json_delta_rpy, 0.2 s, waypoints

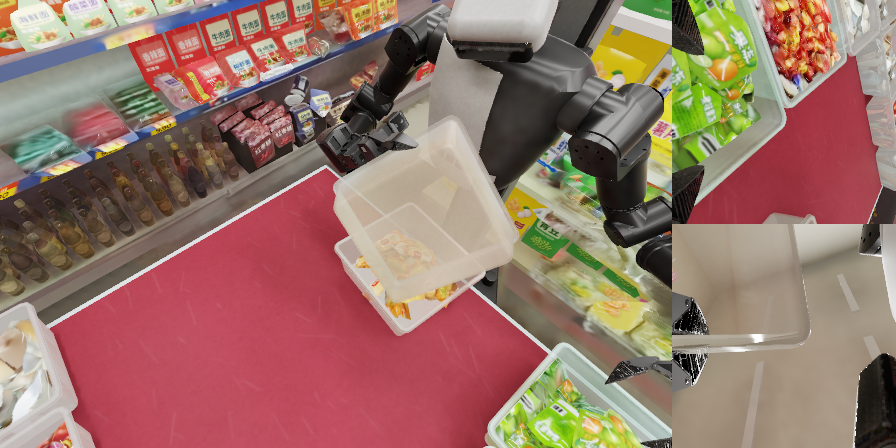R 274 -3 481, 14 77 63, 23 -64 73, 4. L 266 545 213, 70 -42 -58, -50 -86 1, 92. Camera 733 300 928, -40 -46 -79, -76 65 0

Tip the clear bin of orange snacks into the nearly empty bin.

{"right": {"position": {"x": -11.2, "y": -16.7, "z": -8.4}, "rotation": {"roll": 2.9, "pitch": -2.4, "yaw": 1.5}, "grip": 0.00}}
